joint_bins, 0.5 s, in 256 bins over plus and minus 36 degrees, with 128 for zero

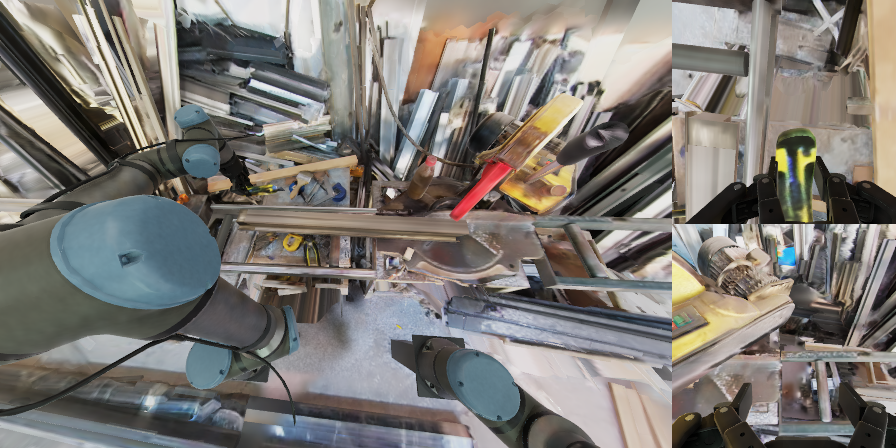R joints -130 -84 -91 -72 107 -37, 378 -695 437, 49 -3 -87, 0 -100 4, 88. L joints -66 -101 -104 -67 87 -73, 543 390 158, 0 -4 -100, 99 12 0, 38. Camera 86 -14 777, 46 7 -89, 6 -100 -5

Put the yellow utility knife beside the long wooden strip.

128 128 128 128 128 128 255 129 104 147 133 128 133 1
